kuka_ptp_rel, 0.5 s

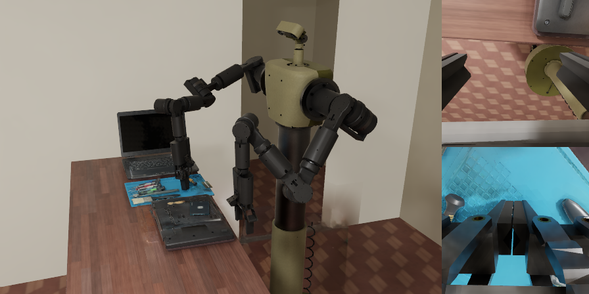R joints -21 104 47 -34 42 98 -93, 471 -56 24, -7 8 -99, 78 63 0, 1. L joints -126 -79 112 -110 -35 138 -39, 400 413 68, -5 -1 -100, 0 -100 1, 78. Camera 941 1679 852, -32 -88 -34, -94 34 0

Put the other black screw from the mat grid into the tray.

R: PTP_REL {A1 -0.18, A2 -3.40, A3 -0.49, A4 -9.01, A5 2.59, A6 5.84, A7 3.43}
R: GRIP(0.0)
